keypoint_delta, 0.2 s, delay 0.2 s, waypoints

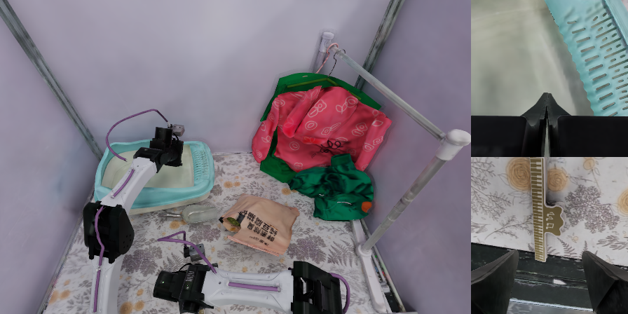R -102 790 153, -8 94 33, 97 0 24, 70. L -239 721 641, 14 67 73, 98 0 -19, 0. Camera 873, 0 74 67, 100 1 0

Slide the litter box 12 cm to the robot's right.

R497529505507501501498500499 L501531500508481514499481516
